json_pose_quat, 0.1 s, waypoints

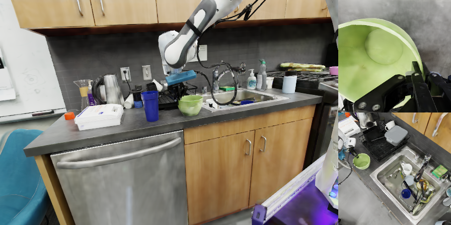R 640 89 210, 10 -19 -98, 28 95 -16, 7. Camera -64 558 434, 82 -47 -31, -52 -85 -8
{"arm": {"position": [0.640, 0.089, 0.210], "rotation": [0.061, 0.134, 0.985, -0.087], "gripper": 0.007}}

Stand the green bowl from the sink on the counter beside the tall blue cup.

{"arm": {"position": [0.640, 0.088, 0.210], "rotation": [0.067, 0.132, 0.986, -0.078], "gripper": 0.034}}
